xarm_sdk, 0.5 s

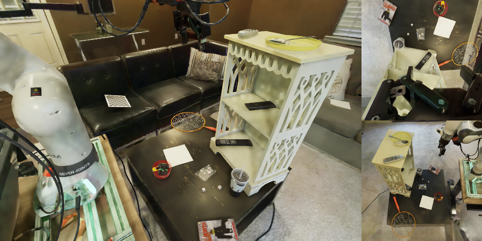R 438 12 756, 18 4 -98, -7 100 3, 84. Camera 82 -498 900, 42 70 -58, 85 -52 -1
arm.set_servo_cartesian([438.5, 11.7, 756.4, 178.5, 10.3, -176.1])
arm.set_gripper_position(844)

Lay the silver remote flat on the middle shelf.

arm.set_servo_cartesian([557.7, 37.5, 835.7, 176.9, 25.3, -169.9])
arm.set_gripper_position(850)
